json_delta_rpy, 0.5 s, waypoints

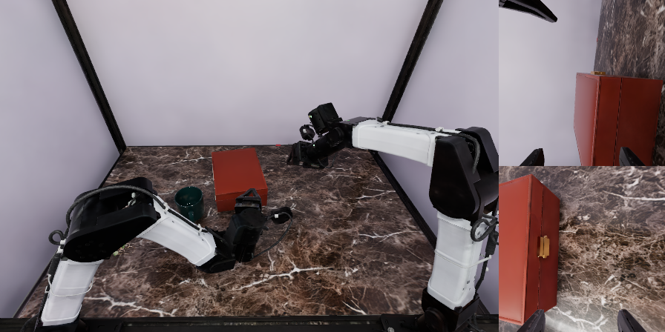R 449 -156 144, 46 38 -80, 16 -92 -34, 60. L 314 -8 115, 98 -16 -13, -15 -11 -98, 60. Camera -166 5 652, 76 0 -65, -1 -100 0

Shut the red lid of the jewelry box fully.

{"done": true}
